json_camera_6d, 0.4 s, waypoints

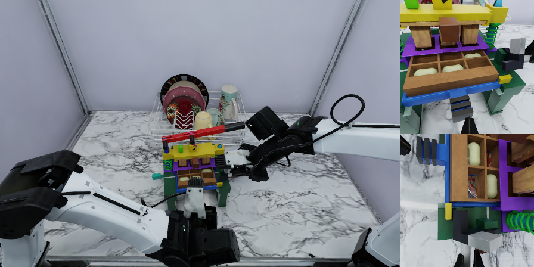R 106 120 653, -52 52 68, -12 -83 55, 8. L 0 189 608, 13 -35 93, 99 2 -14, 0. Camera 652, 2 -77 -64
{"right": {"position": [0.106, 0.120, 0.653], "rotation": [-0.844, -0.208, -0.495, -0.115, -0.830, 0.546], "gripper": 0.008}, "left": {"position": [0.000, 0.189, 0.608], "rotation": [-0.033, -0.938, -0.344, 0.990, 0.016, -0.137], "gripper": 0.000}}

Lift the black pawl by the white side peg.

{"right": {"position": [0.108, 0.119, 0.653], "rotation": [-0.840, -0.239, -0.488, -0.114, -0.801, 0.588], "gripper": 0.000}, "left": {"position": [0.000, 0.189, 0.608], "rotation": [-0.034, -0.938, -0.344, 0.990, 0.015, -0.137], "gripper": 0.000}}
